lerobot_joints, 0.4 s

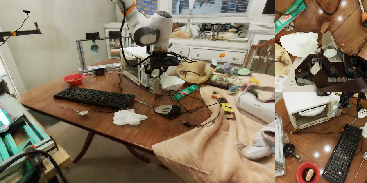R joints -38 45 20 -98 13 148 -85, 672 -193 102, 23 27 -93, -76 65 0, 52. Camera 11 -654 417, 66 60 -46, 66 -75 -3
{"j1.pos": -38.3, "j2.pos": 45.3, "j3.pos": 20.3, "j4.pos": -98.0, "j5.pos": 12.5, "j6.pos": 147.5, "j7.pos": -84.9, "grip.pos": 59}

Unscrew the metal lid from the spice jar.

{"j1.pos": -38.4, "j2.pos": 44.9, "j3.pos": 20.3, "j4.pos": -98.5, "j5.pos": 12.6, "j6.pos": 147.6, "j7.pos": -84.9, "grip.pos": 5}
